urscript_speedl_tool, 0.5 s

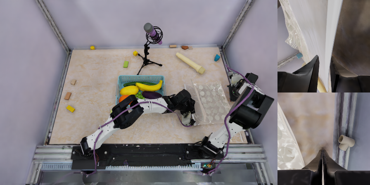R 548 947 470, 18 89 42, 98 -19 0, 0. L 297 937 441, 78 62 12, -62 78 -7, 20. Camera 964, -3 87 48, 100 3 0

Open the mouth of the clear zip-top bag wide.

speedl(in_tool([0.000, 0.000, 0.000, 0.00, 0.00, 0.00]), a=5) # right
rq_move(255) # right
speedl(in_tool([0.000, 0.004, -0.002, 0.00, 0.00, 0.01]), a=5) # left
rq_move(255) # left
